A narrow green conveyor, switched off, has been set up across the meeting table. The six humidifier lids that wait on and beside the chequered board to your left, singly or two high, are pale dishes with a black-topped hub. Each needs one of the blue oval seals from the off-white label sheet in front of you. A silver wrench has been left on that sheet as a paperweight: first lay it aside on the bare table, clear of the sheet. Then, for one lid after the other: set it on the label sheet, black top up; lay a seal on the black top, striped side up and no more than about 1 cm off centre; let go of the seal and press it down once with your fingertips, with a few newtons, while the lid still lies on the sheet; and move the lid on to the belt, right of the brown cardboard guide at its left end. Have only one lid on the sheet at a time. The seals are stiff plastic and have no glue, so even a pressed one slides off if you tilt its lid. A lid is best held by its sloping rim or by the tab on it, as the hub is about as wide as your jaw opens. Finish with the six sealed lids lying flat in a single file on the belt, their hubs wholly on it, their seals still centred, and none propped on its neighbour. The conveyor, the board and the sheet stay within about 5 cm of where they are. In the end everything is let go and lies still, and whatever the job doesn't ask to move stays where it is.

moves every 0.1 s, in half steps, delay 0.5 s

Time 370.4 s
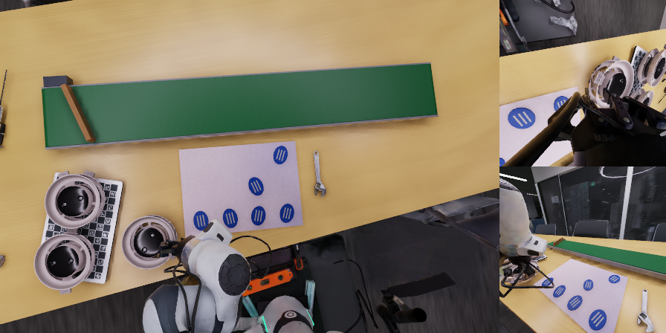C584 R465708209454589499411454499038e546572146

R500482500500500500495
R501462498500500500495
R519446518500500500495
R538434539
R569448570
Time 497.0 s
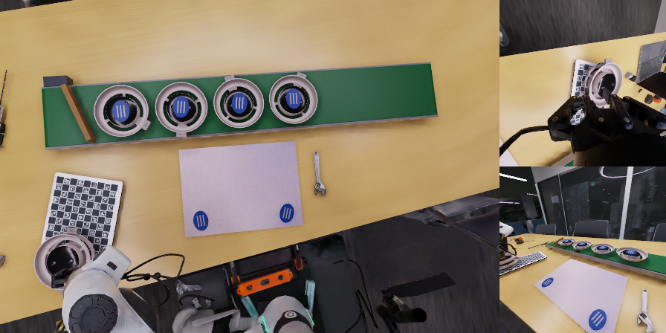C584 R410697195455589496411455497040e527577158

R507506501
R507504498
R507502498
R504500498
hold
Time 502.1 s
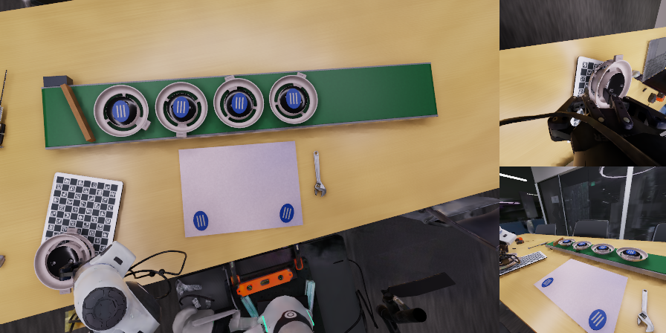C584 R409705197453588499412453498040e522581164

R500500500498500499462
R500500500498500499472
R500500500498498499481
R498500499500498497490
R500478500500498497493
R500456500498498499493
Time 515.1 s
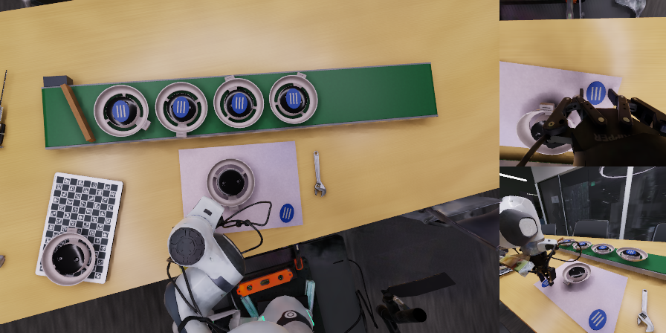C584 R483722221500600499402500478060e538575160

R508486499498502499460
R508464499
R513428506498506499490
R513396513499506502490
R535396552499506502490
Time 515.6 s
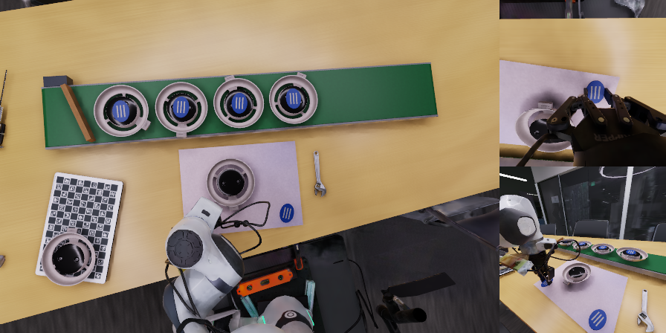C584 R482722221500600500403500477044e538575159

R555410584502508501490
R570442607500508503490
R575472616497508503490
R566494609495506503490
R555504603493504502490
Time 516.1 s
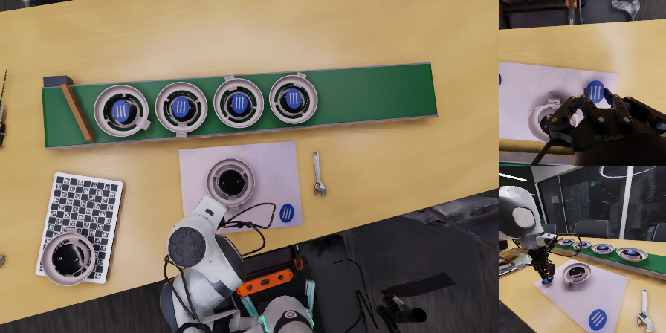C584 R485715223501600499402501482044e540573154

R535518583493502502490
R521528569
R504534545494496501490
R491534529496496502490
R485528521
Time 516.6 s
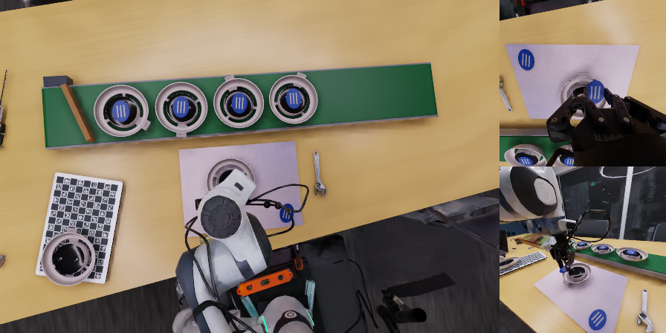C584 R501705241501600502400501491044e543573152

R482524519
R482514522
R483508520
R483502520
R483500520
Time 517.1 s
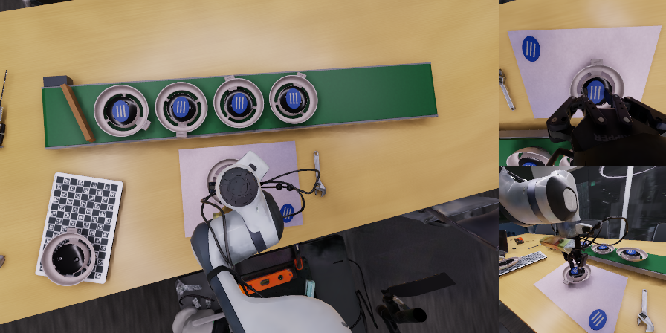C584 R507710249501600499400501494044e544575162

R483500520
R483500520
R484500516
R488502511
R491502505
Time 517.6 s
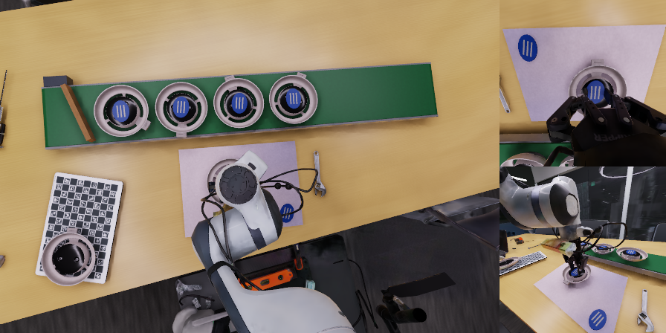C584 R507713249501600498400501493044e544575165

R494502501
hold
hold
hold
R504498498
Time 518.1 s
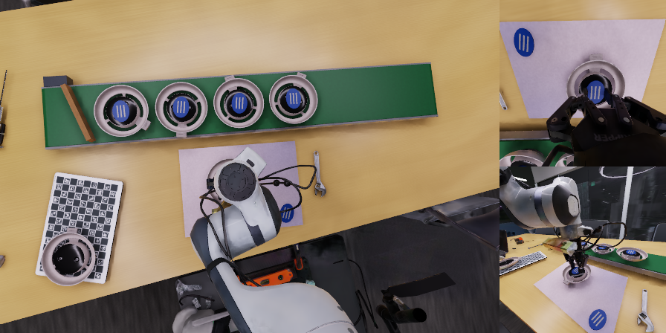C584 R505713252500600499400500493044e544576166

R504498498
hold
hold
hold
hold
hold
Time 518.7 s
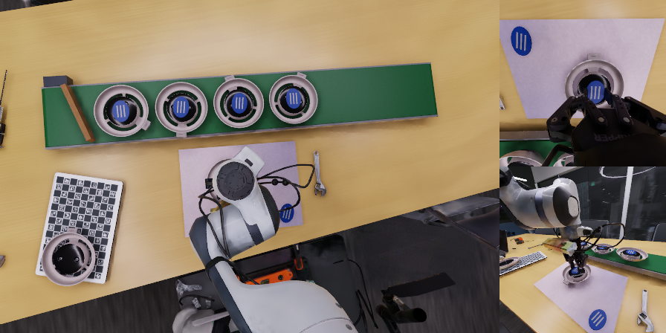C584 R505713252500600499400500492044e544576167

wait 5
R501498498500500500526
R501498498500500500526
R501500498500500500526
R501500498500500500520
R501500498500500500511
hold
hold
hold
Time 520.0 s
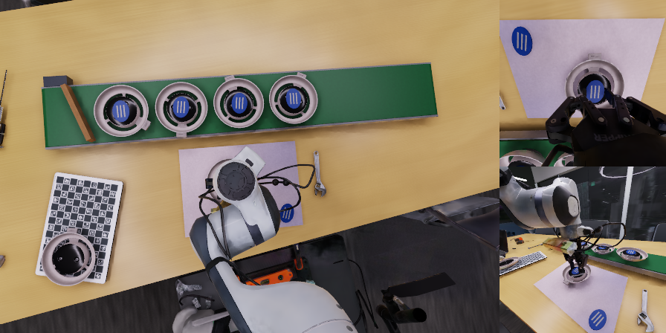C584 R505713252500600500400500492058e544576166

hold
R499492504503498500460
R498484509504498501460
R498484509504500501460
R499488507503498500460
R499498502500498500460
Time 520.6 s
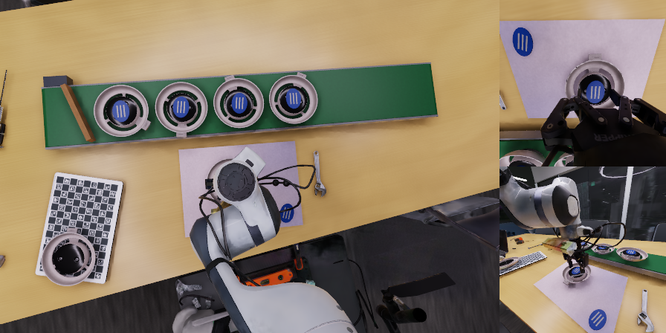C584 R505713252500600500400500492070e544576166

R498508496498498499461
R498514493497498500470
R499518492496500499479
R498520493494500501488
R497522495
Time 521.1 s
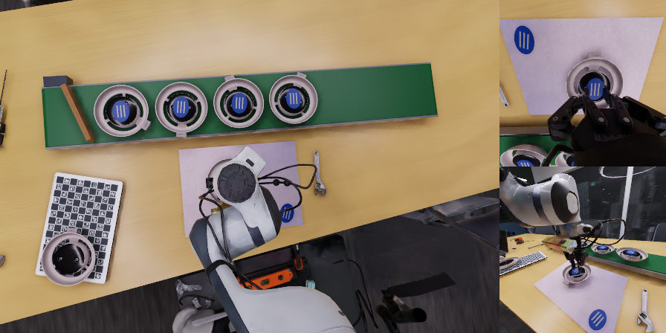C584 R505711253500600502400500492030e544575165

R495518496
R494516501
R493512502
R495510503
R493510505
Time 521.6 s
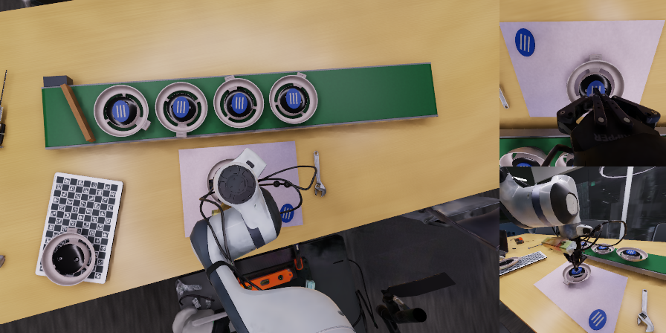C584 R505712251500600500400500492000e544575165

R495510503
R493510505
R493510505
R493492512502500501532
R493476521507500501532
R503462518505500509530
R513450513503502515521
R545452506500502531512
R572456500500504541500
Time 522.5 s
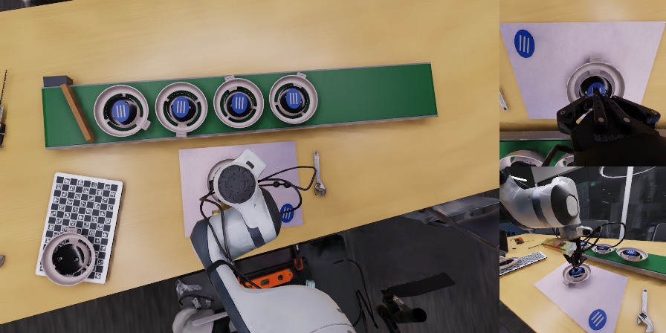C584 R505713251500600500400500492001e544575165

R594468492497504547500
R604476484498504550500
R582496479496502549500
R557510477496502549500
R518524481498500537500
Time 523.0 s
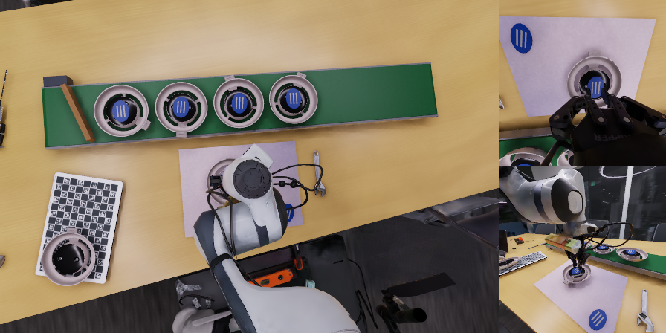C584 R507709254490599500401490494032e545575164

R487534487498498524500
R468532492499498514500
R463526495498498509500
R469512503
R480500509
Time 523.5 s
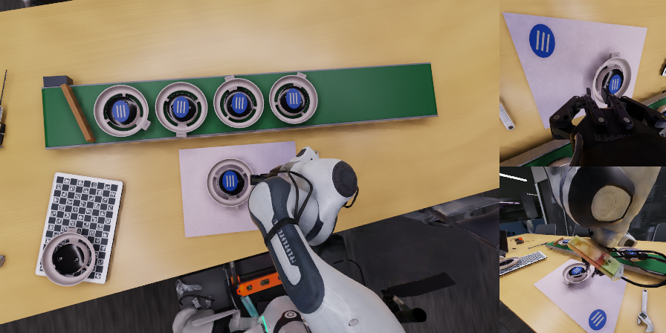C584 R526710253459591500409459499032e550574163

R484492513
R487490513506500502500
R487490513506500502500
R487490513505500504500
R488490508
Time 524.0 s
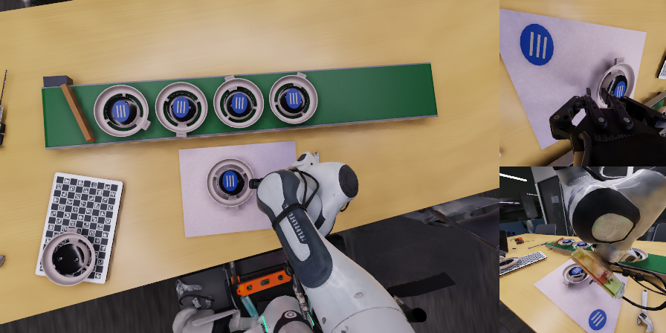C584 R523716250455589497411455499032e551576167

R493492505
R497496503
hold
hold
hold
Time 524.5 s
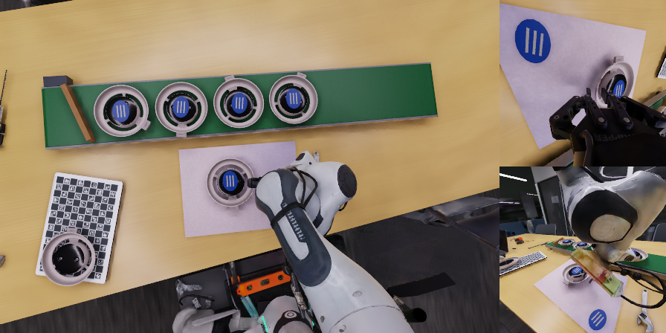C584 R522716251454589498411454498032e551576168

hold
R501500498500500500468
R501500498500500500468
R501500498500500500470
R501498498500500500480
R501500498500500500489
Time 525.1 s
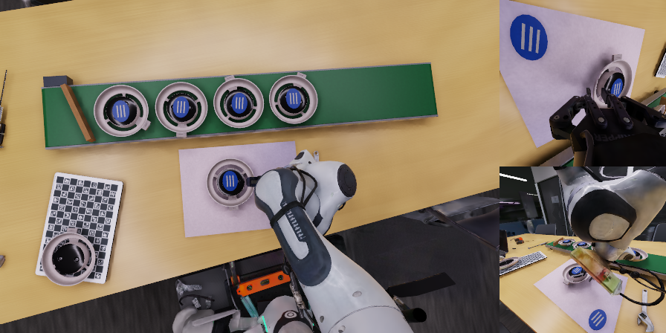C584 R521715252454589499411454498032e551576168

R500500497500500500494
R500482497500500500494
R500464497500500500494
R500432497500504500494
R499404494498508499494
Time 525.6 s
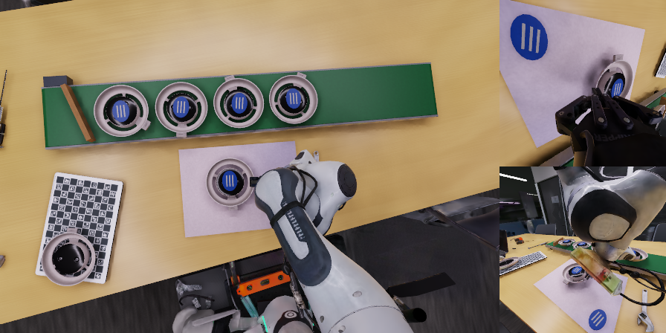C584 R521715252454589499411454498006e551576167

R516376503496512499494
R535358508496516499494
R577380532494520498494
R612410553494524498494
R639452570491524498494
R650482582491524498494
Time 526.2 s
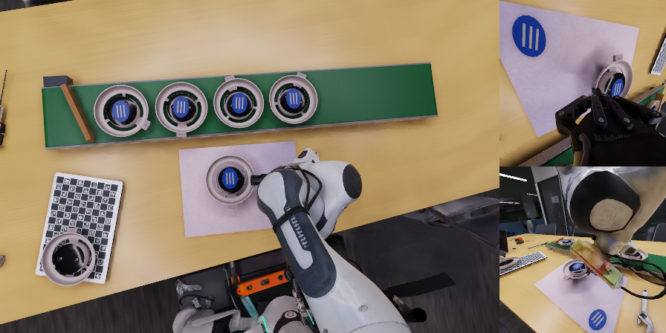C584 R521708254453588501412453498006e551575163

R652500592488524498494
R650510598488522498494
R646512602487522500494
R645510604487522500494
R647508605487522500494
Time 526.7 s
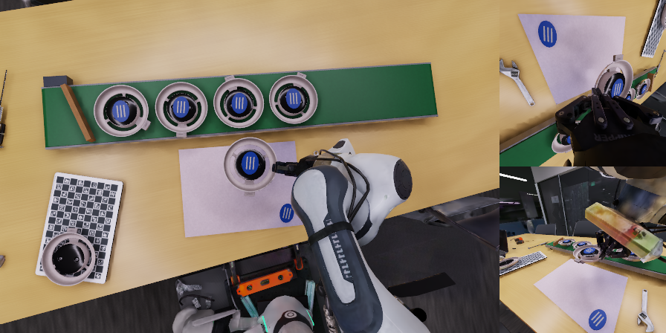C584 R540688265454588511413453510006e554573156

R649506605487522500494
R649506605489522501494
R648508604489522501494
R640510597489522501494
R631512593487520503494
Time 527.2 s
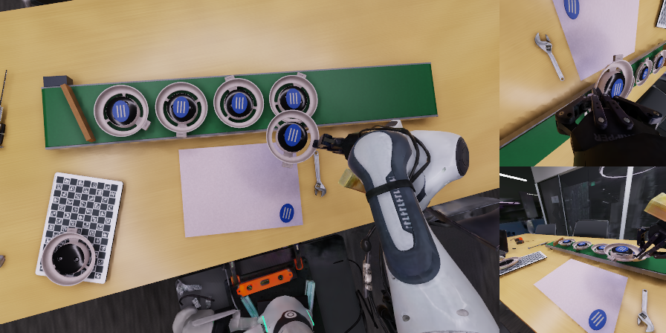C584 R565688281456588517415453522006e560577168

R613524583487518503494
R597534575489516501494
R568548556489512501494
R543558538490508502494
R522556523490504502494
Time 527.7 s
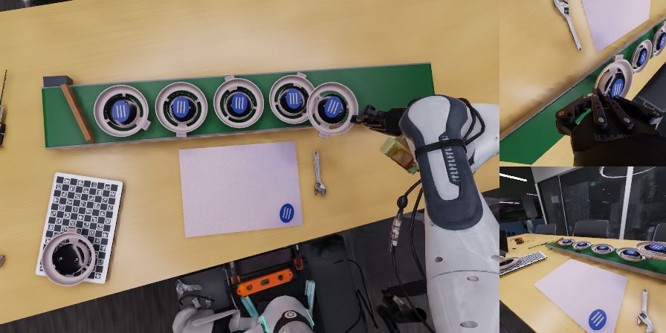C584 R592688298458588523419453534006e568586183

R510550513492504504494
R506540508492504504494
R505532507495504503494
R502528507496504502494
R502526507
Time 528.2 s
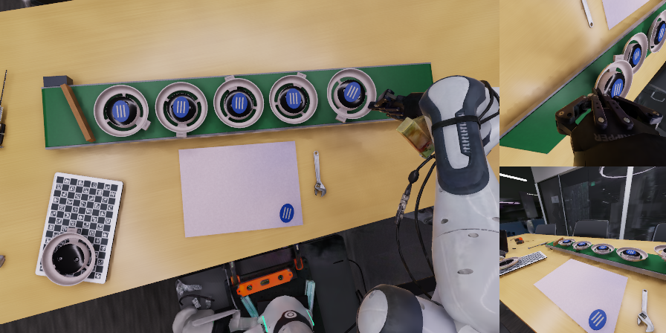C584 R606694309460588525421454540006e575596194

R502520510
R504514511
R505510509
R505508509
R505506509
